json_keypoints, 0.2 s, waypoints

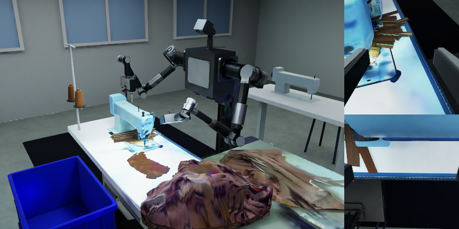R 400 -420 205, 1 2 -100, 0 -100 -2, 82. L 417 139 217, -23 -86 -46, -97 25 0, 49. Camera 1343 1538 869, -53 -78 -34, -83 56 0
{"right": {"points": [398.9, -422.5, 325.3, 399.9, -369.1, 206.4, 400.1, -470.9, 204.3]}, "left": {"points": [444.3, 242.4, 272.0, 383.6, 148.3, 216.6, 450.8, 130.5, 216.7]}}

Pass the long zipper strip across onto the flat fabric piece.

{"right": {"points": [400.1, -379.3, 307.5, 404.4, -329.1, 187.2, 398.2, -430.8, 187.7]}, "left": {"points": [444.3, 242.4, 272.0, 383.7, 148.2, 216.6, 450.7, 130.6, 216.7]}}
